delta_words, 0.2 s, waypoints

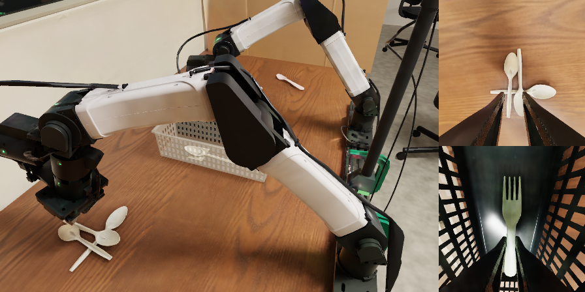R 0 509 798, -4 100 1, 35 1 94, 15. L -280 454 384, -29 95 13, 49 3 87, 28. Camera 540, 0 60 80, 100 0 0

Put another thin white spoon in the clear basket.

R down 1 away 2 tipaway 0 close 15 L right 3 down 11 near 1 tipaway 1 cw 1 tipright 1 open 1
